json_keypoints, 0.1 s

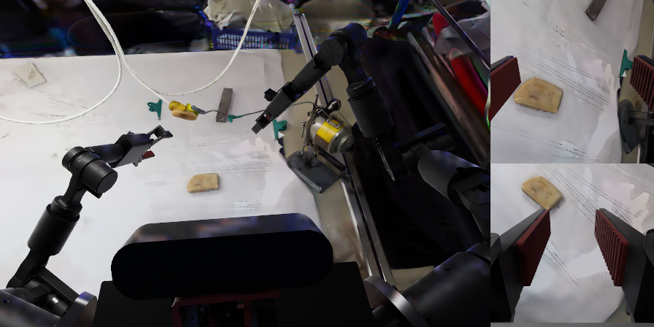R 575 -102 366, 31 37 -87, 71 -70 -4, 37. L 593 220 290, 69 -32 -65, 26 -72 64, 86. Camera -126 -12 1054, 63 -4 -78, -7 -100 -1
{"right": {"points": [538.1, -147.2, 471.1, 554.7, -82.4, 367.4, 595.8, -122.6, 364.8]}, "left": {"points": [509.5, 257.9, 367.6, 606.6, 181.6, 323.7, 578.9, 258.1, 256.4]}}

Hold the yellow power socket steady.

{"right": {"points": [572.8, -104.0, 478.3, 587.1, -28.6, 381.4, 634.5, -63.3, 379.3]}, "left": {"points": [514.9, 227.4, 378.8, 623.2, 156.5, 358.6, 600.2, 222.4, 279.4]}}
